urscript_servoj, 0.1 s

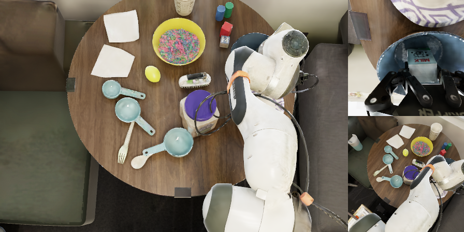R joints -14 23 2 -98 10 138 -29, 726 -134 45, 33 7 -94, -20 98 1, 53. Camera 147 117 1219, 30 1 -95, 4 -100 0
servoj([-0.2429, 0.4051, 0.0314, -1.7028, 0.1788, 2.4081, -0.5055])
rq_move(103)

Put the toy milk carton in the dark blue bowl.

servoj([-0.2456, 0.4015, 0.0368, -1.7107, 0.1802, 2.4096, -0.5054])
rq_move(220)
